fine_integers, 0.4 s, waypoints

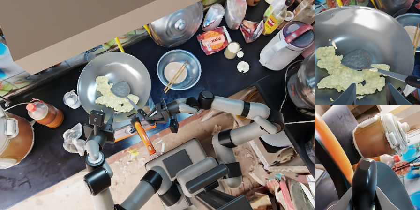R 316 101 314, 9 98 -20, 53 12 84, 17. L 366 234 438, 67 -56 -50, -64 -77 0, 27. Camera 127 155 1231, 24 -12 -96, -45 -89 0
31642,10092,31414,-7033,-21241,-17816,1657,36597,23428,43809,23109,-8337,13393,2656

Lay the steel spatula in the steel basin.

31504,10312,31412,-6974,-21258,-17812,0,36596,23430,43810,23120,-8328,13405,2830
